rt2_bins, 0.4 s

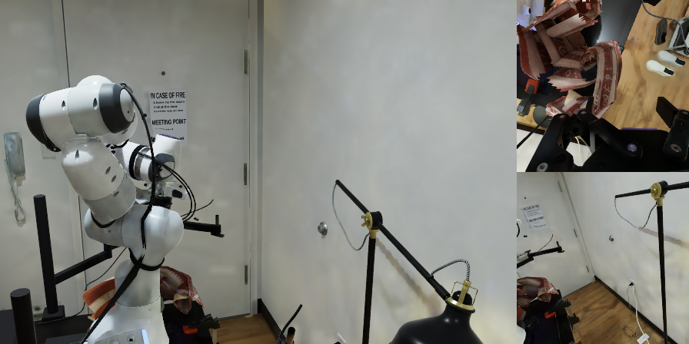R 59 281 219, -20 3 -98, -35 93 10, 84. Camera -24 -1216 850, 26 93 -26, 96 -27 0

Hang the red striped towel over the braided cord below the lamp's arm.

0 135 118 117 142 160 123 102
